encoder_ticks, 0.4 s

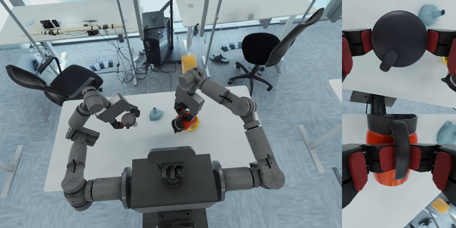R joints 19 103 141 36 140 -76 87, 490 -104 241, 4 12 -99, 76 64 11, 1. L joints -154 -78 129 -104 -61 121 -94, 484 261 259, 19 -20 -96, 41 -87 27, 85. Camera -165 2 1395, 51 -2 -86, -7 -100 -2
2259,3224,3649,2453,3644,1179,3042,1,298,1165,3520,860,1358,3426,974,85

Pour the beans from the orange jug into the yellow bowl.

2372,3145,3563,2782,3776,1466,3465,0,298,1165,3520,860,1358,3426,974,66
